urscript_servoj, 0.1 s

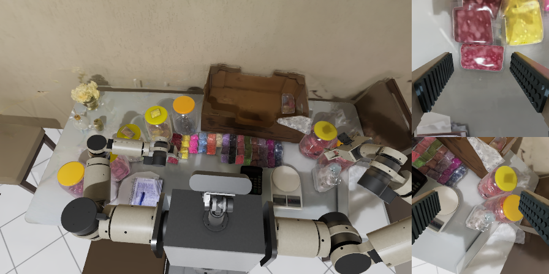R joints 66 42 158 112 104 -81 -157, 335 -437 461, 57 -1 -82, 50 -79 35, 76. L joints -7 76 11 -100 -75 77 -85, 428 232 55, 24 -2 -97, -8 -100 0, 57. Camera -172 32 1280, 52 2 -86, 8 -100 2
servoj([1.1470, 0.7350, 2.7502, 1.9619, 1.8155, -1.4154, -2.7446]) # right
rq_move(0) # right
servoj([-0.1141, 1.3278, 0.1984, -1.7456, -1.3058, 1.3432, -1.4749]) # left
rq_move(63) # left

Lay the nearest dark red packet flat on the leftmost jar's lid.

servoj([-0.0972, 1.3272, 0.2171, -1.7464, -1.2759, 1.3272, -1.4601]) # left
rq_move(23) # left
